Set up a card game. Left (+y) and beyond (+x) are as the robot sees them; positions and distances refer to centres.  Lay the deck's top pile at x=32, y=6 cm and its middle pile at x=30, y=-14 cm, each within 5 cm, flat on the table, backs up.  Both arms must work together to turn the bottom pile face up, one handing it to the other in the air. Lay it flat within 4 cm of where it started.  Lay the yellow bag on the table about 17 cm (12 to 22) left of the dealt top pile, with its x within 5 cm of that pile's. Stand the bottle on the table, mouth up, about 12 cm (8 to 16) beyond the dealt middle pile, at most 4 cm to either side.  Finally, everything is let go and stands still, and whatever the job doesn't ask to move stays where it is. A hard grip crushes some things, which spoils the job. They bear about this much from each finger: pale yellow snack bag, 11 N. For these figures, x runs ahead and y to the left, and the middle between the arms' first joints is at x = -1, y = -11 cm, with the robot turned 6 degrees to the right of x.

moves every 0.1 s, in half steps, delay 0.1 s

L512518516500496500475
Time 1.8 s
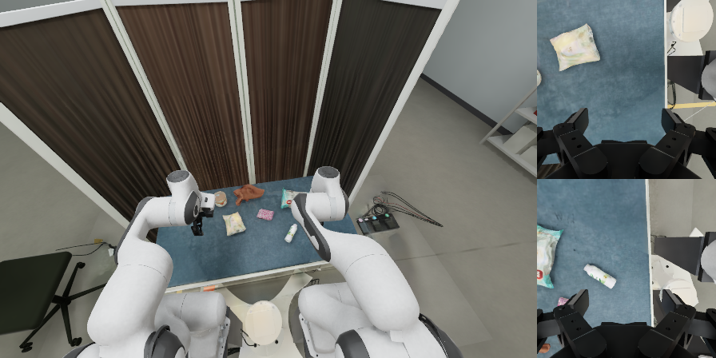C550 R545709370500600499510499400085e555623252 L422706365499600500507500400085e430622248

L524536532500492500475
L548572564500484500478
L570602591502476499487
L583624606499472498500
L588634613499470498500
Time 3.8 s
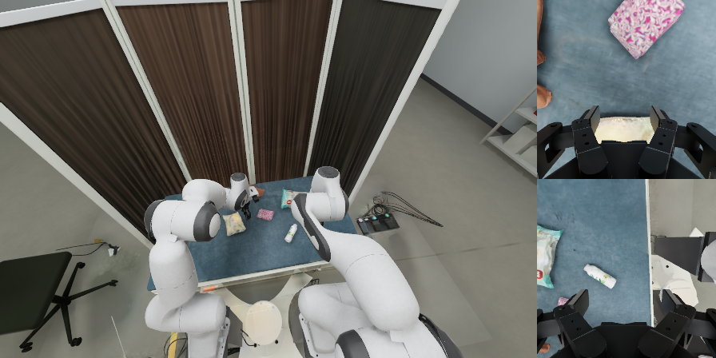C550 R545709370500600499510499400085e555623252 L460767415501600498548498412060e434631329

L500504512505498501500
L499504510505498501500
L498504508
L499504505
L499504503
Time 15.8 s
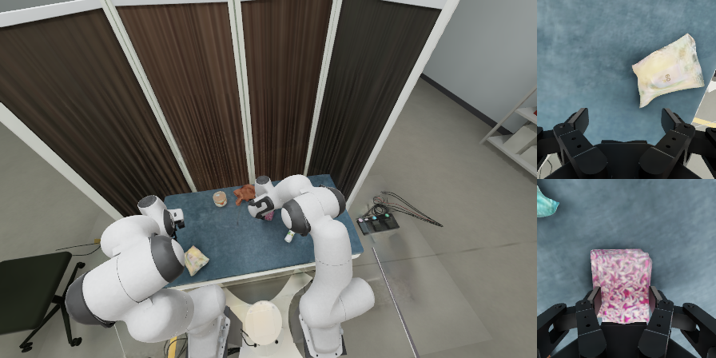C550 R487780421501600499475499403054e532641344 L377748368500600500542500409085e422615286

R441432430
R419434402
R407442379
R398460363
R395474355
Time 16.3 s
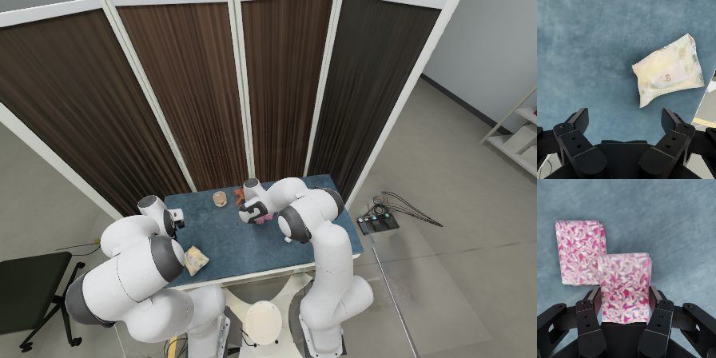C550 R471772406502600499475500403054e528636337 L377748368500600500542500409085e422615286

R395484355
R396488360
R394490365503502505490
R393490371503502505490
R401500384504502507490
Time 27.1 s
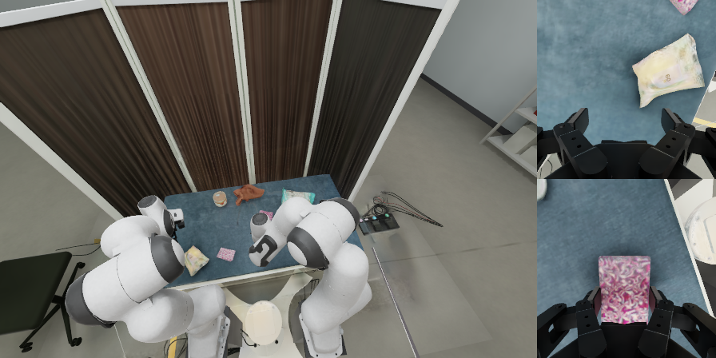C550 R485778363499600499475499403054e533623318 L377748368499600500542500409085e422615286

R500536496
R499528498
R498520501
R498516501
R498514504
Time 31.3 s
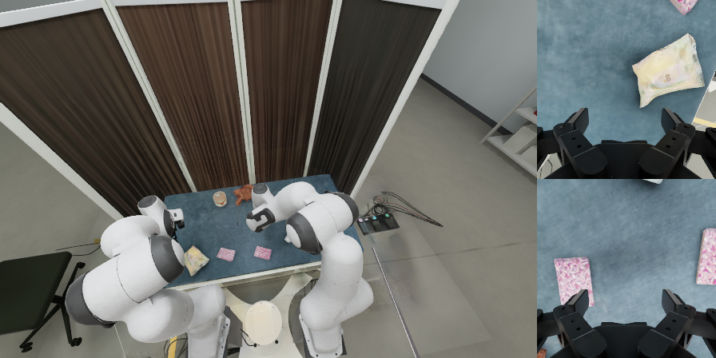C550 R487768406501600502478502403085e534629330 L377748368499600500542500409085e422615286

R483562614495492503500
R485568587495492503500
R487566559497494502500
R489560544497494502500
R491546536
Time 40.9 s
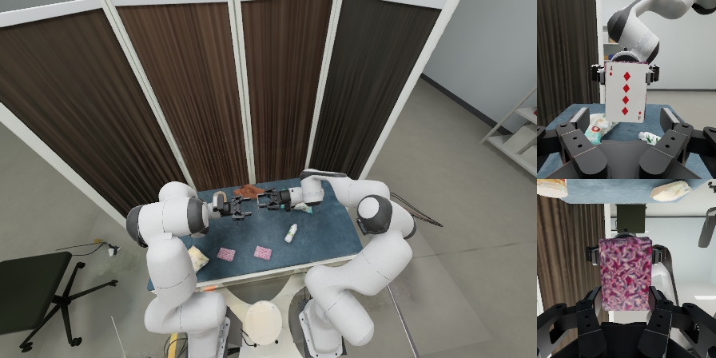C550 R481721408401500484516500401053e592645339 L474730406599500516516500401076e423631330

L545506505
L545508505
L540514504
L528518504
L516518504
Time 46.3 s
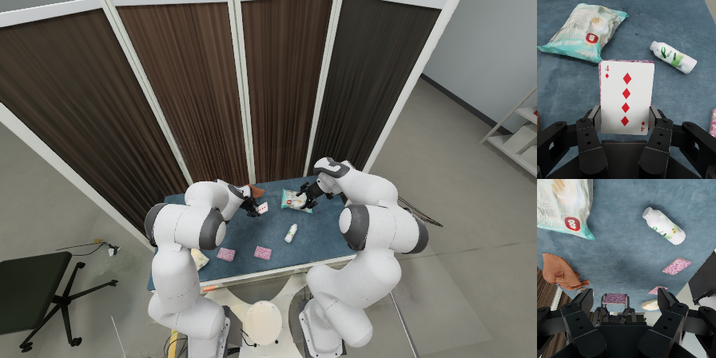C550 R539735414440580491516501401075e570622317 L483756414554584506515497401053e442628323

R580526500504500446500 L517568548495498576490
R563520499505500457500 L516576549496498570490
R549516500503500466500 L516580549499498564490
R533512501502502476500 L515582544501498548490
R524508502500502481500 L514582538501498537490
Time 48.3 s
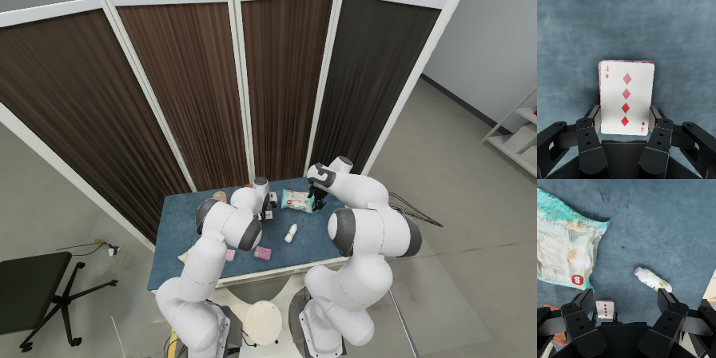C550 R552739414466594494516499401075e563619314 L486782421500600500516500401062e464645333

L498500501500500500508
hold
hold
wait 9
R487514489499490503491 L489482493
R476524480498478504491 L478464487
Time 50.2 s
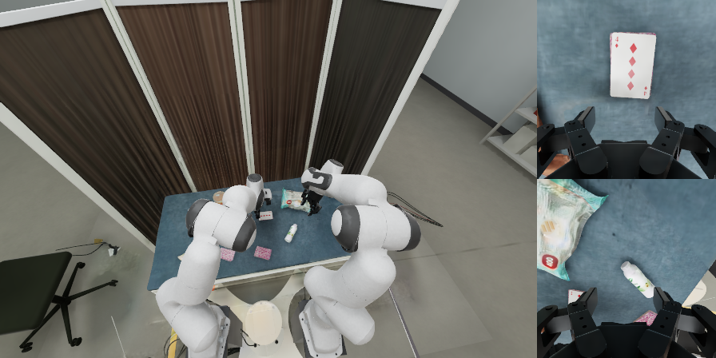C550 R542749405468592478549496413066e567623320 L472769420498600502518503402070e457636327

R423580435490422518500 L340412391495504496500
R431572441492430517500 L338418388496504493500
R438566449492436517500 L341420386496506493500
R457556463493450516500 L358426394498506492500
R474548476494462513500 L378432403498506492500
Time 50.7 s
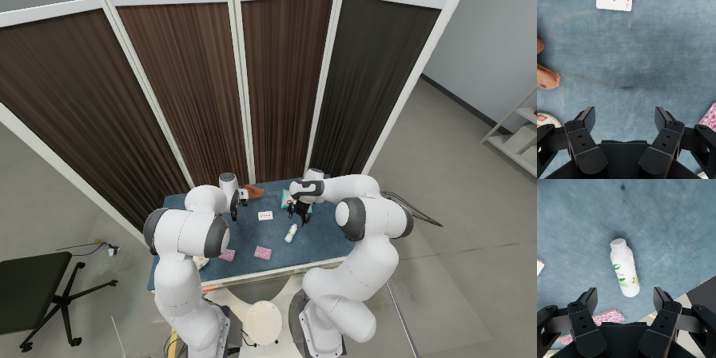C550 R530762394475589461581497441066e572629330 L440755406496600501519501402070e440623313

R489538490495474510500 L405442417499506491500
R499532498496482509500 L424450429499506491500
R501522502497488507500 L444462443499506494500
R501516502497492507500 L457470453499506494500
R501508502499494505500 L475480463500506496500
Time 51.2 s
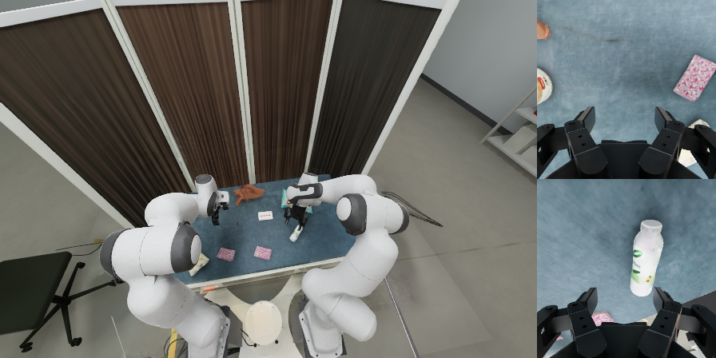C550 R528768393477587457586498449066e574633335 L423747396498600501519501402070e427617300

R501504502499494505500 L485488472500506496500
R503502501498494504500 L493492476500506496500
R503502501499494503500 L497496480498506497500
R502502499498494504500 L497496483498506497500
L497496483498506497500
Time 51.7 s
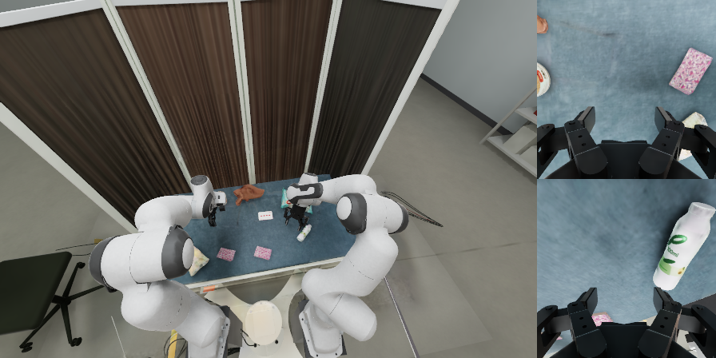C550 R528769393477587457587499451066e575634336 L421746395498600501518501402070e424616297

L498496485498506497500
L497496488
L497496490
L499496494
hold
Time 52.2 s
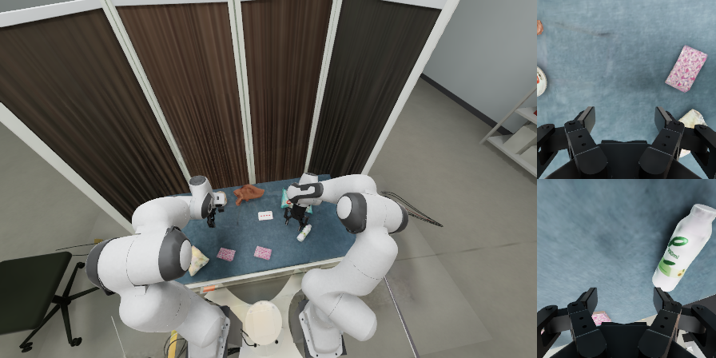C550 R528769393476586455588500452066e575635337 L421745393500600500516500401070e423616296

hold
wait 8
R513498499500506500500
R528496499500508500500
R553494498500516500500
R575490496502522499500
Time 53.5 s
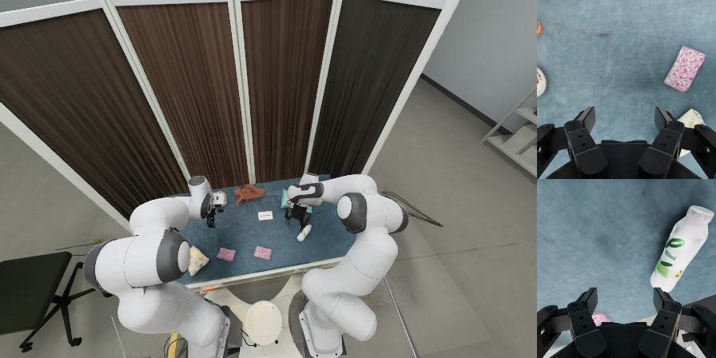C550 R531769393475586456587499450066e576635336 L421745392500600500516500401070e423616295

R586490495503522501500
R587492489503522501500
R570502483502518499500
R551510480502516499500
R527524479502510499500
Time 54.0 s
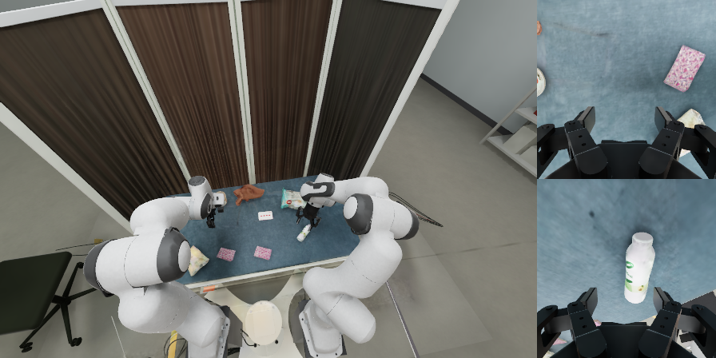C550 R546770394469586459579499439066e580634333 L421745392500600500516500401070e423616295

R510534482504506500500
R498540485504504500500
R491546489504504500500
R490546492504502500500
R490544495506502499500
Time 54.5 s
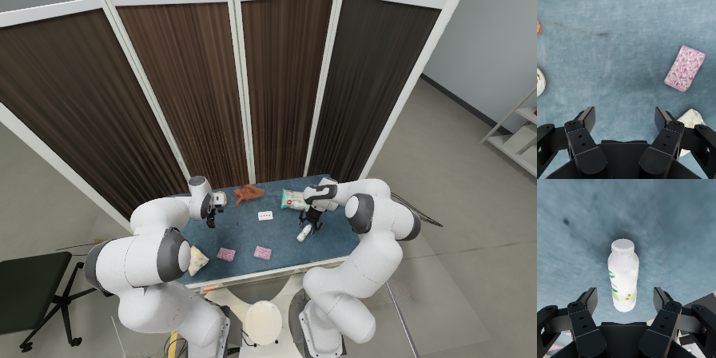C550 R547774391468585458578498437066e581635334 L421745392500600500516500401070e423616295

R493538497506502499500
R496532498506500499500
R499524498505500497500
R500520500505500497500
R499516503507500496500
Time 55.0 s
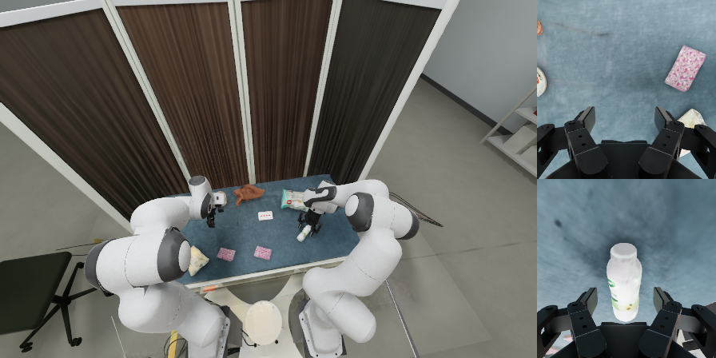C550 R546778390467585458578499437066e582637336 L421745393500600500515500401070e423616295

R499516503507500496500
R499514503507502496500
R501514502505502497500
R500512500
R500508500
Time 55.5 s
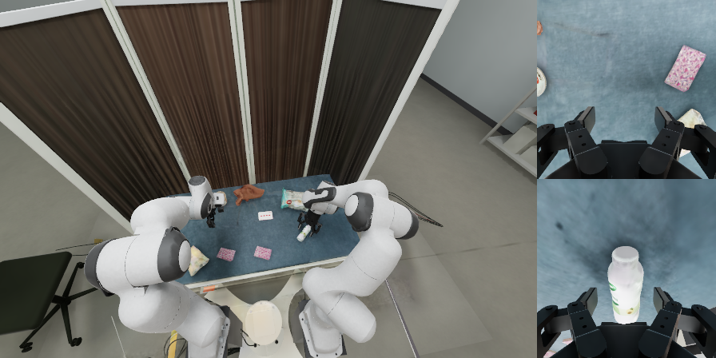C550 R546779390468586460578500437066e582637336 L421745393500600500515500401070e423616295

R500504500
hold
hold
hold
R500498500500500500460
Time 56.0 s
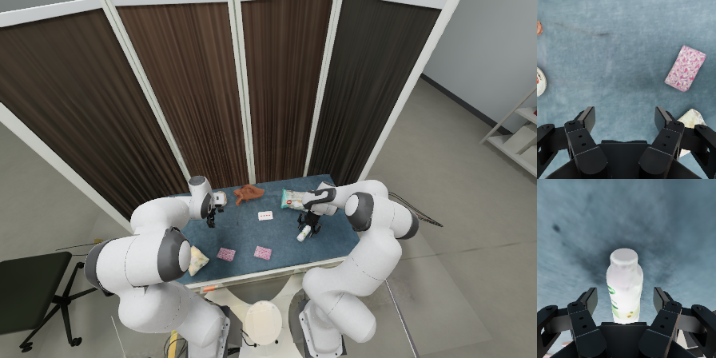C550 R546780390468586461577499436066e583637336 L421745393500600500515500401070e423616295

R500498500500500500460
R500498500500500500460
R500498500500500500468
R500498500500500500477
R500498500500500500486
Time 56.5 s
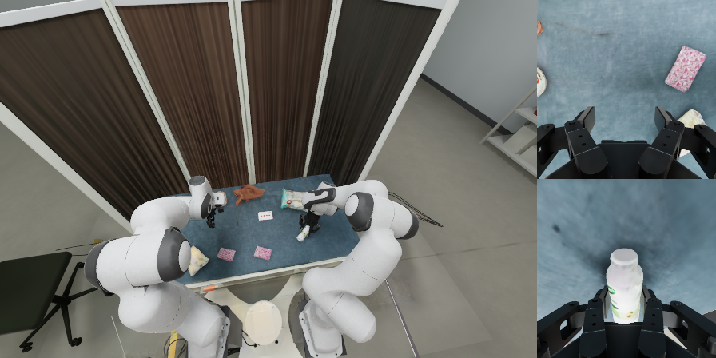C550 R546780390468586461577499436034e583636335 L421745393500600500516500401070e423616295

R500498500500500500486
R500498500500500500486
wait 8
R500482500508492505490
R500466500516484507490
R494444501530470515490
R491424496542458519490
R476426491549452522490
R466436486551448523490
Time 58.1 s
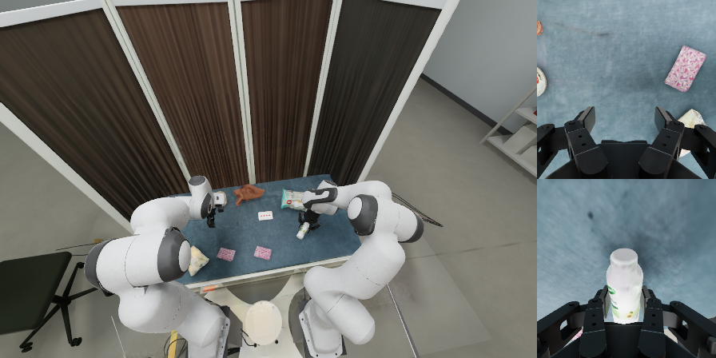C550 R544772393465589471586518452034e582632330 L421745393500600500516500401070e423616295

R450458484553446522490
R438474484553446522490
R431486486553446522490
R427490488552446524490
R428492493553446526490
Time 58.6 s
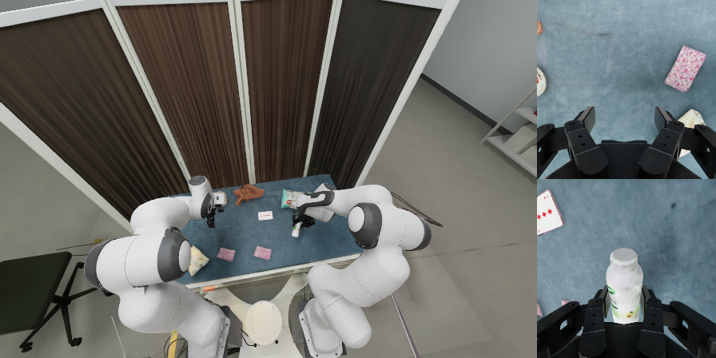C550 R531766392460591489592540493034e579626321 L421745393500600500516500401070e423616295

R423492497553446529490
R417490502552448532490
R409490504552448536490
R405488506553446538490
R404486504553446538490
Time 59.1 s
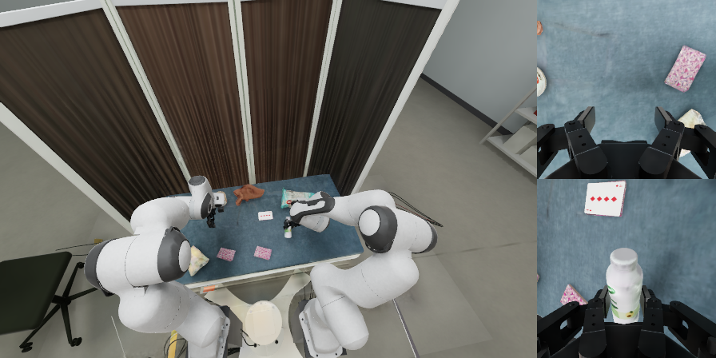C550 R518765391451587501581545538034e588630321 L421745393500600500516500401070e423616295

R403484505554446539490
R403482505554446539490
R403482505554446539490
R405486506552446539490
R404490504552446539490
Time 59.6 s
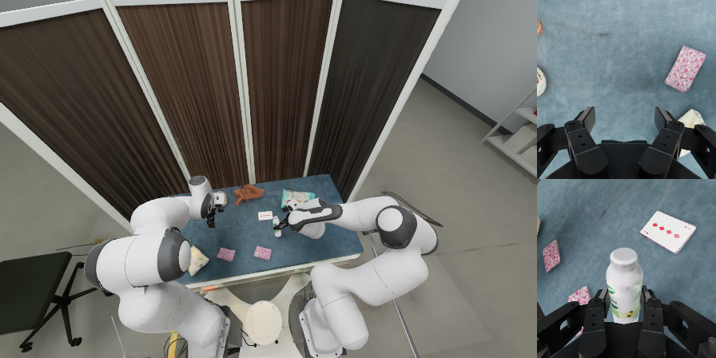C550 R503762391435575507552538577034e602644326 L421745393500600500516500401070e423616295

R403492505552446539490
R404494512551448537490
R408496514551450537490
R421508516544456534490
R431520514539460530490
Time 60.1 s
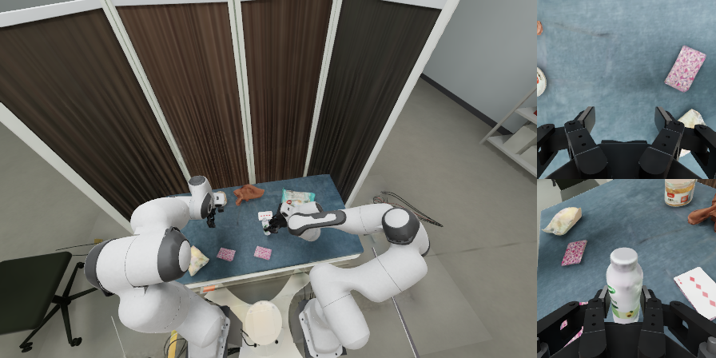C550 R488761390421561504517516597034e612663333 L421745393500600500516500401070e423616295

R450534510529468524490
R465542507521474520490
R477544505515480517490
R484544505510484513490
R488538503506488510490
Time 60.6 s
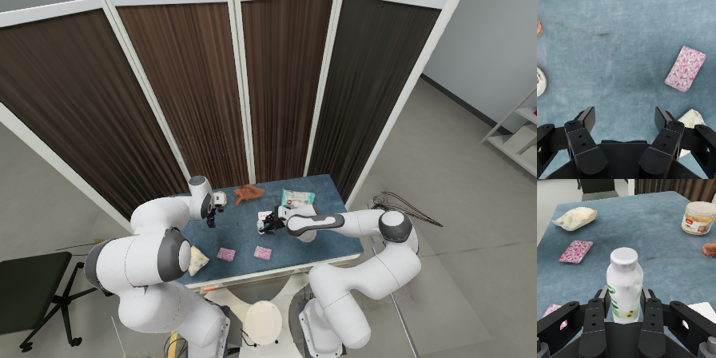C550 R483766392415553501503502600034e615678337 L421745393500600500516500401070e423616295

R489532502505490509490
R490524499504492507490
R490520499501492506490
R492516498500492504490
R492514498500492504490
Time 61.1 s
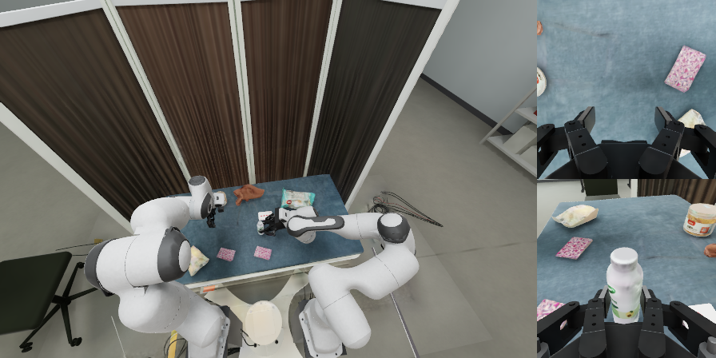C550 R482769392414551501501500600034e616683338 L421745393500600500516500401070e423616295

R493514497502494503490
R493514497501494502490
R493512497
R495508499
R497504499
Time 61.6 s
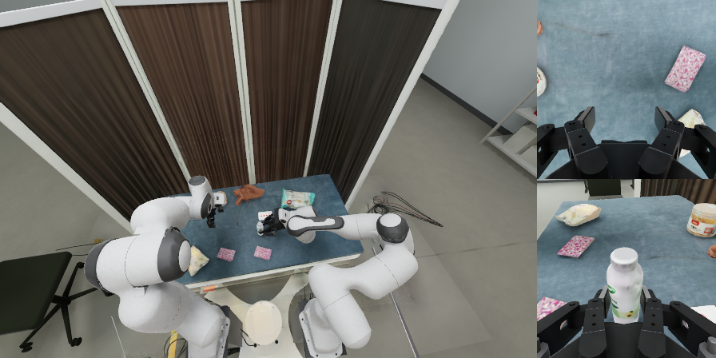C550 R481770392414551499499500600034e616685338 L421745393500600500516500401070e423616295

hold
hold
hold
hold
R502498499500500500540
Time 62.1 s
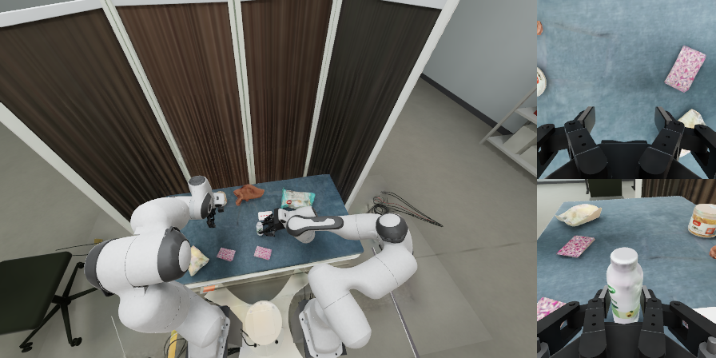C550 R481771392413550499499500600034e616686339 L421745393500600500516500401070e423616295

R502498499500500500540
R502498499500500500539
R502498499500500500530
R502498499500500500521
R502498499500500500512
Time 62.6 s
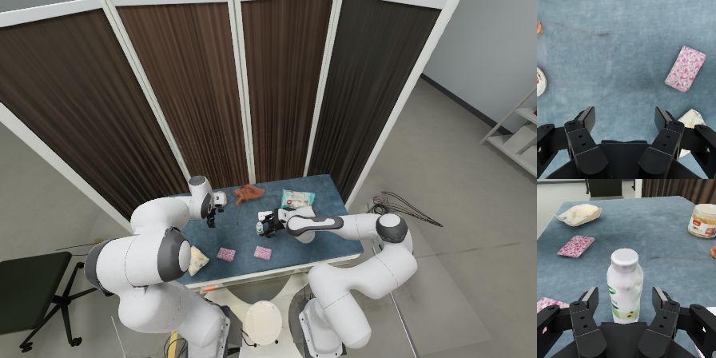C550 R481771392413550499498500600072e616686339 L421745393500600500516500401070e423616295

hold
hold
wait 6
R511496498
R522492498
R545486501
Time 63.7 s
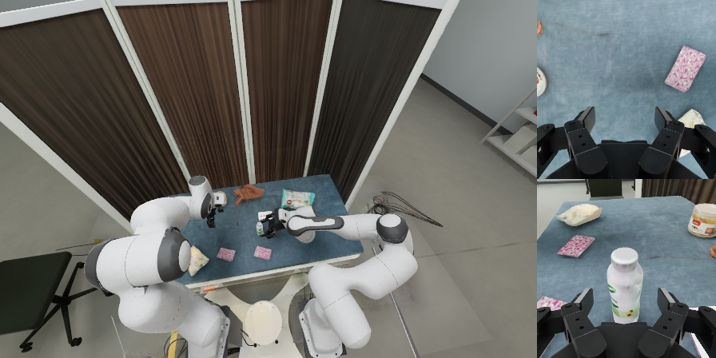C550 R482770392413550499498500600075e618686337 L421745393500600500516500401070e423616295

R562480502
R570480504
R569484505
R556488503
R543492502
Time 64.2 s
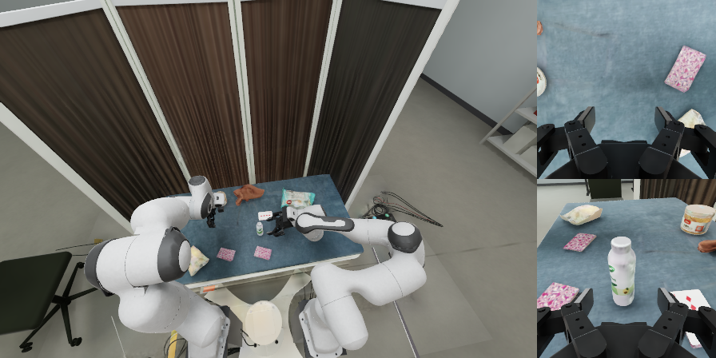C550 R494767393413549499499500600075e623685328 L421745393500600500516500401070e423616295

R525496499
R513498499
R503500498
hold
hold
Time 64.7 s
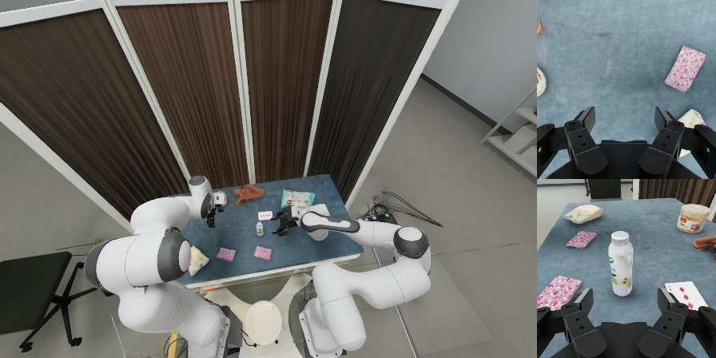C550 R497766394413549499499500600075e624683325 L421745393500600500516500401070e423616295

hold
R499496510500498484500
R497490523499498472500
R496482547499500449500
R494476567500500427500
R495474580502502415500
R496472586504502411500
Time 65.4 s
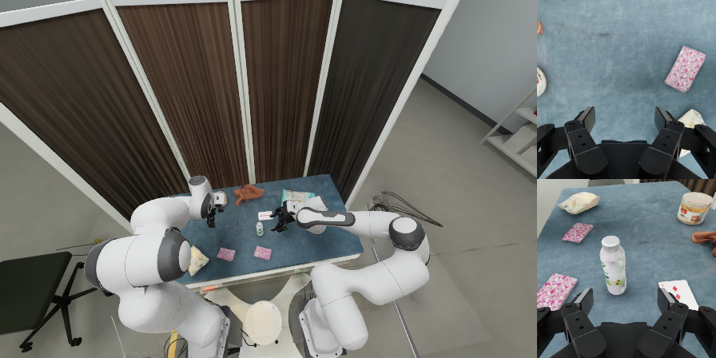C550 R496763400425567497497501600075e614667331 L421745393500600500516500401070e423616295

R502472581506502417500
R510474574505504427500
R516476561503506444500
R518484552505506457500
R518492541502508473500
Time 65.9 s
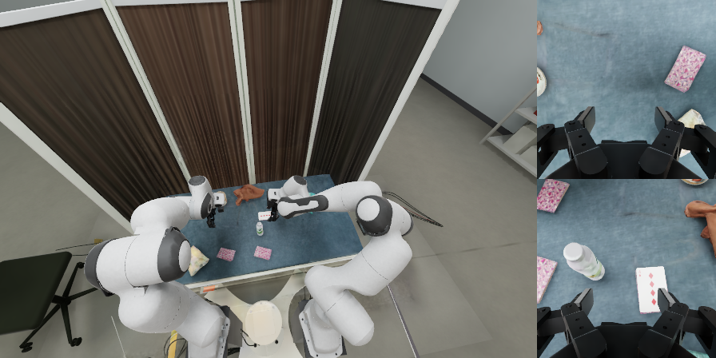C550 R494758410459591498495500600075e587641338 L421745393500600500516500401070e423616295

R513496529501508483500
R508498521499506491500
R503500517500506496500
R498500515500506496500
R495498515
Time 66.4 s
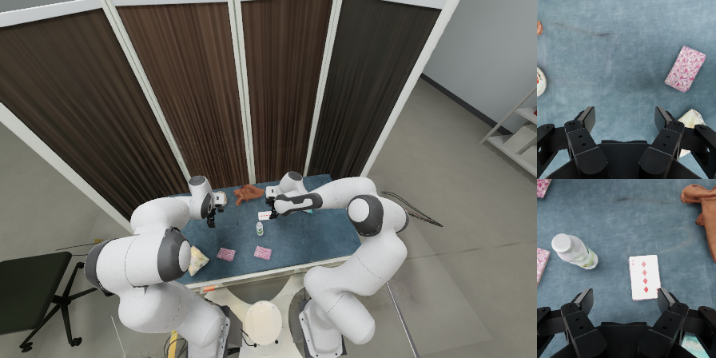C550 R497758412465594499496500600075e581637337 L421745393500600500516500401070e423616295

R495498515
R494496513
R498496508
R499498503
hold
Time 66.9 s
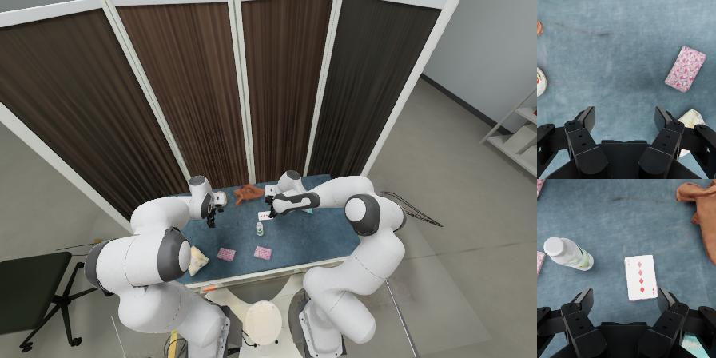C550 R496758414466594500498500600075e579637338 L421745393500600500516500401070e423616295

hold
hold
hold
hold
hold
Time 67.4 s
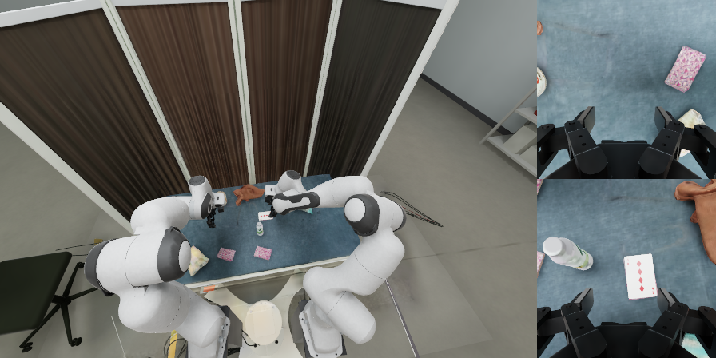C550 R496758414467594500499500600075e579637338 L421745393500600500516500401070e423616295

hold
hold
hold
hold
hold
